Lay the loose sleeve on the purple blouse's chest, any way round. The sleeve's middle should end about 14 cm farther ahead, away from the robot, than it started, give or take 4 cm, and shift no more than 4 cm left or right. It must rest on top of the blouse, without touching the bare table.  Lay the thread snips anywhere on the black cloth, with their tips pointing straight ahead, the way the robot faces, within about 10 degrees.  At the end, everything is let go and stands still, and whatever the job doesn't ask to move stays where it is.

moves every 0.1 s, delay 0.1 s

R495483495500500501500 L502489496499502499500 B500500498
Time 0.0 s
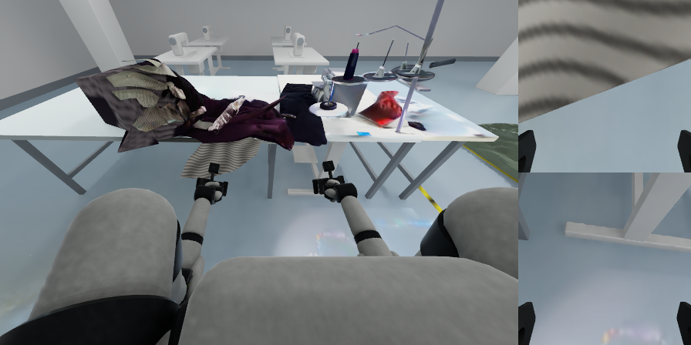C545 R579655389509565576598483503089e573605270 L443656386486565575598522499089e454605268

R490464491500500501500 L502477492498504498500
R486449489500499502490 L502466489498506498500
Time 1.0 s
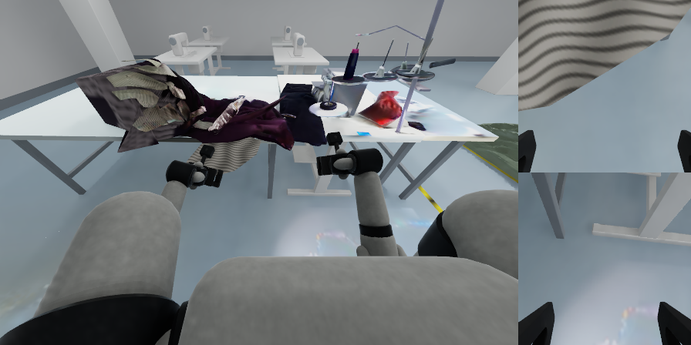C545 R564610374501570572599492506063e570605270 L448625373509574567596511475089e438599262

R495461494501501500495 L503473493498505499500
R496462493503500500500 L502471492498505499500
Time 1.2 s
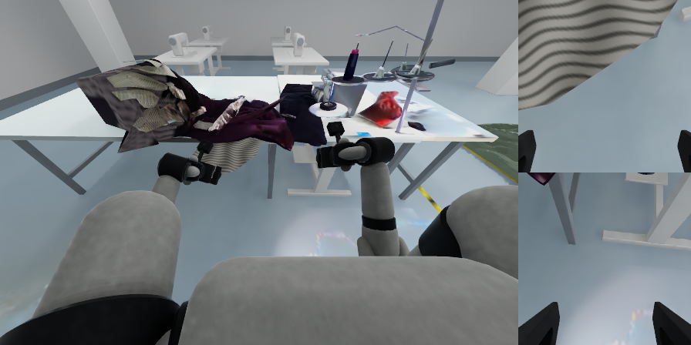C545 R561601372498568573600495508057e570604273 L449620371512575565595510471089e435597262

R496471493498501500500 L502476494499504499500
R491462491503499501494 L502469491498505498500
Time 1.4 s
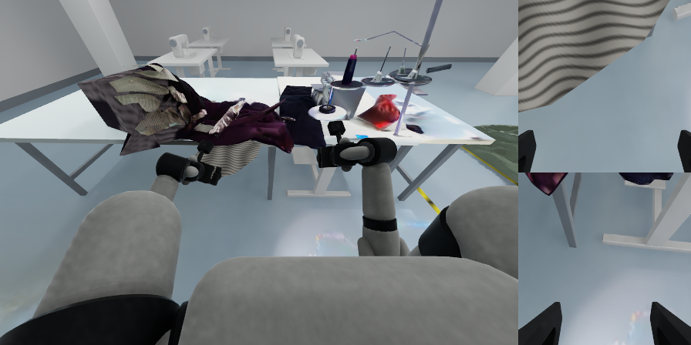C545 R560600371498567574600495507055e570605272 L450620370515575564594509468089e433596261

R493471494500500501494 L502477492498503498500
R498481495496502499500 L499484497e493466493
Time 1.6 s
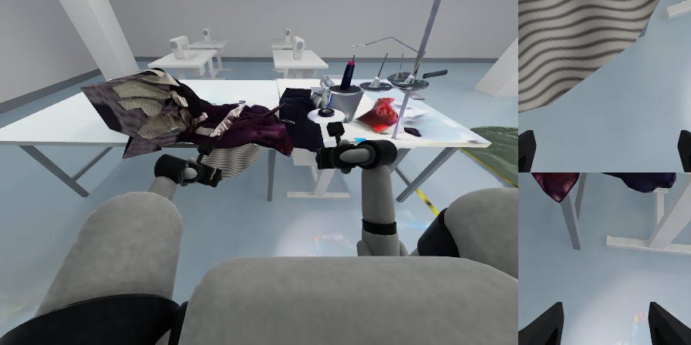C545 R558600369497566575600496508051e569605271 L450621369518576562593507465089e432596260

R494472494500500500500 L501477493499503499500e488461493
R493475493499500501500 L500481492498503499500
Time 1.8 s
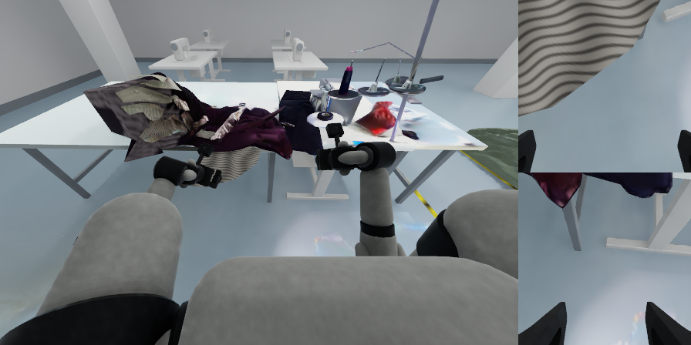C545 R558601369497567574600496507049e568606270 L450622369519575563593507464089e431595259

R497480496496501500500 L499486497
R493470493501500501494 L503475494499504499500
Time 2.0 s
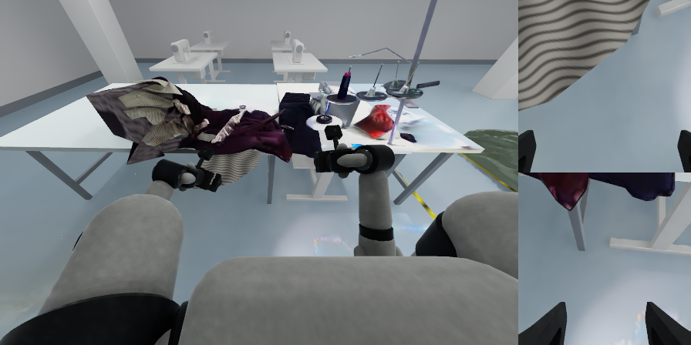C545 R556602367496567574600497508049e567607269 L451625367520577561592506462089e429594258

R495474493500501500494 L501481491498503499500
R496481496497501500500 L500486496
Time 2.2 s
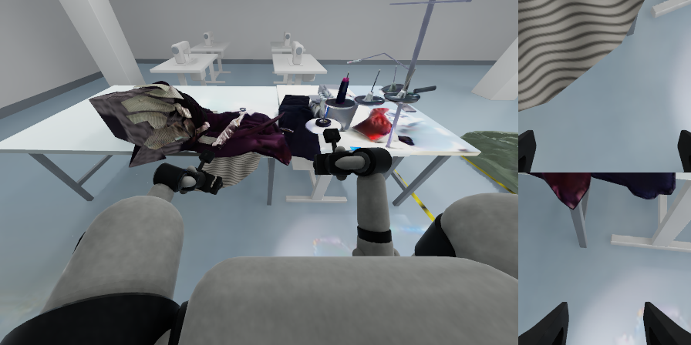C545 R555604366495568573600498508045e566608267 L451629366523577559591504460089e429594257

R495472495500500501500 L502476494499503499500
R495472493498501500500 L500480493497503499500
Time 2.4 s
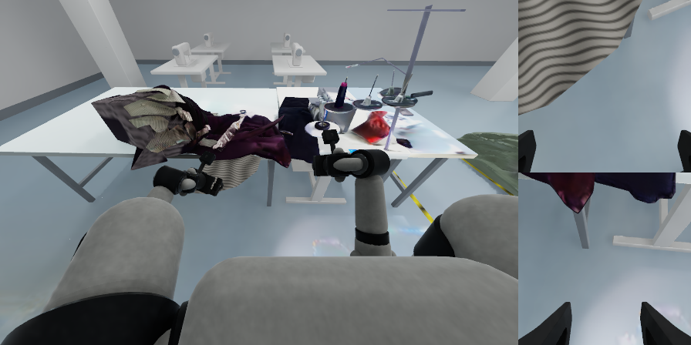C545 R554605365495569573600499508043e565608266 L452631365524577559591504458089e428594255

R489464497502499501494 L502470491497505499500
R493472496499500500494 L501475494499503499500
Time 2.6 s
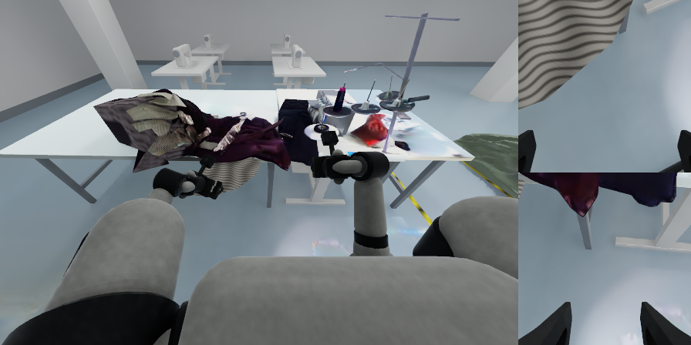C545 R552605364494568573600500508042e564609265 L452633363526578557590502456089e427593255

R498479493496501500500 L501485497
R494473497499500501500 L502477493499503499500e493462496
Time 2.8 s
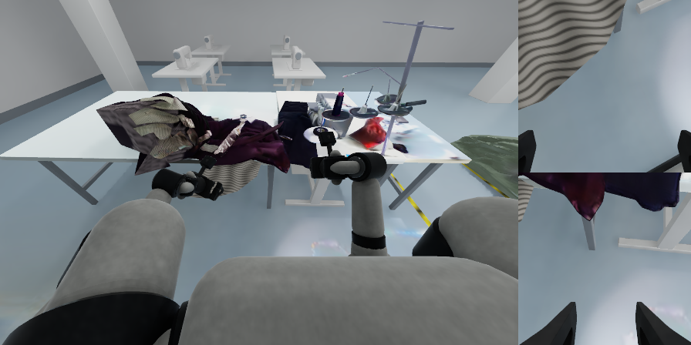C545 R551606363493569572600500509037e563609264 L452634363528578556589502454089e426593254

R495474496499500500500 L501480492498503499500e493462496
R497479492498502499500 L499486497
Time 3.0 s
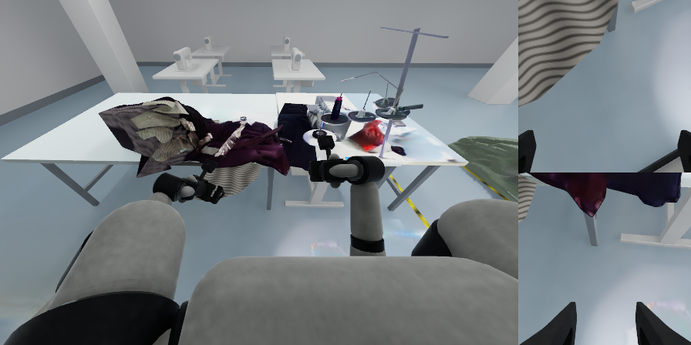C545 R550608362492570571600502509037e562610263 L453637361530579554588500452089e426592253

R502487494498502499500 L499491501
R500493496 L498494500
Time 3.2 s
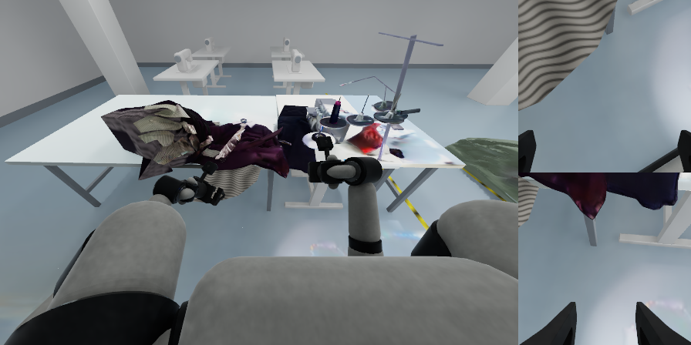C545 R549610361494571570600501508037e561610262 L453639361531579554587500451089e425592253

R502495499 L499494501
R501497500 L499497501
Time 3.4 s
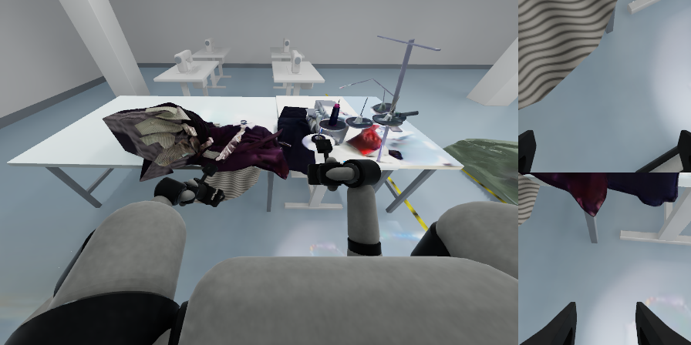C545 R549611360494571570600501508037e560610261 L453641361531579554587500451089e425592253

R501498500
R501498500
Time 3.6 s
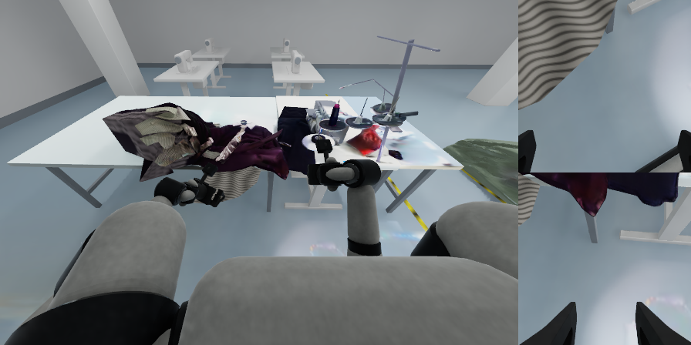C545 R549611360494571570600501508037e560610262 L453641361531579554587500451089e425592253

R502498500
R501498500
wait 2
B505500500
B510501500
B515501500
B518501500
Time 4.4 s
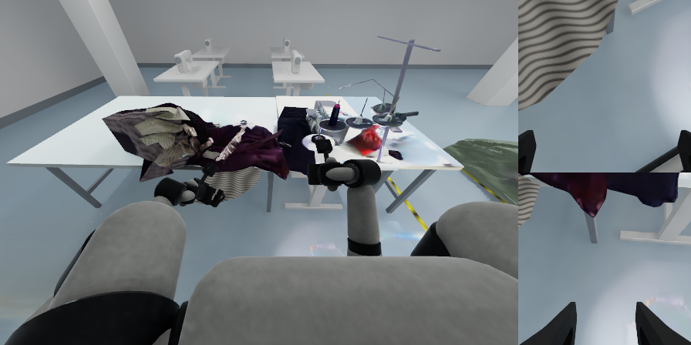C545 R549611360494571570600501508037e560610261 L453641361531579554587500451089e425592253

B519501500
B519501500
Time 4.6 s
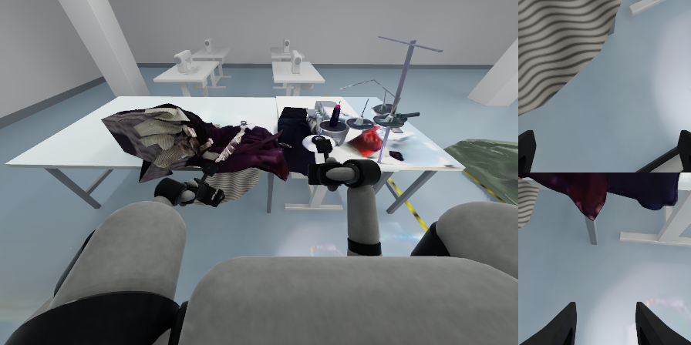C545 R549611360494571570600501508037e560610261 L453641361531579554587500451089e425592252

B519501500
B519501500
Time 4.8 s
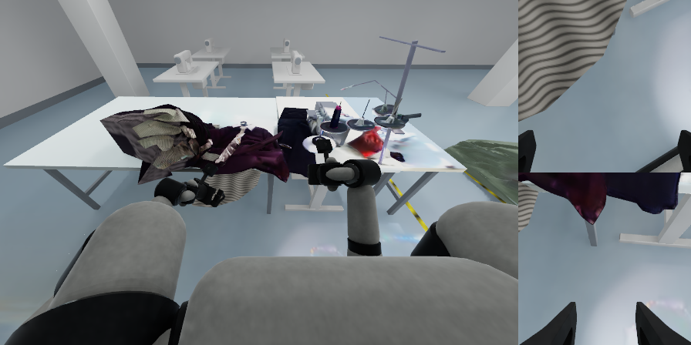C545 R549611360494571570600501508037e560610261 L453641361531579554587500451089e425592252

B519502500
B519502500
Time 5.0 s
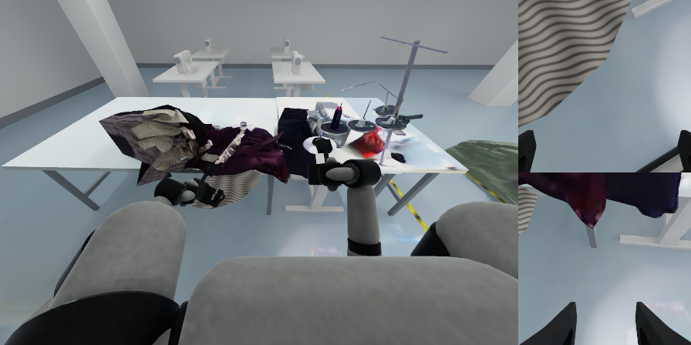C545 R549611360494571570600501508037e560610261 L453641361531579554587500451089e425592252

B519502500
B520502500
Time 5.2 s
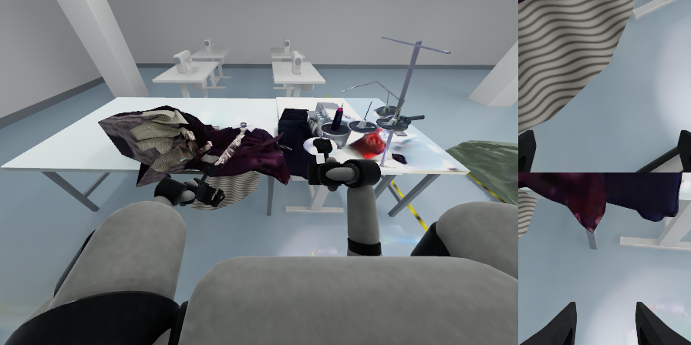C545 R549611360494571570600501508037e560610261 L453641361531579554587500451089e425592252

B520501500
B520501500
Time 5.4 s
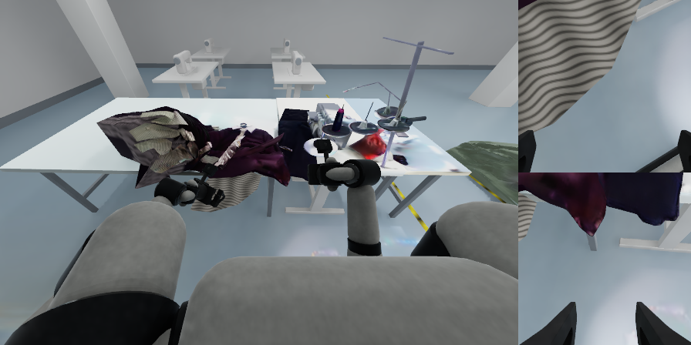C545 R549611360494571570600501508037e560610261 L453641361531579554587500451089e425592252

B519501500
B519502500
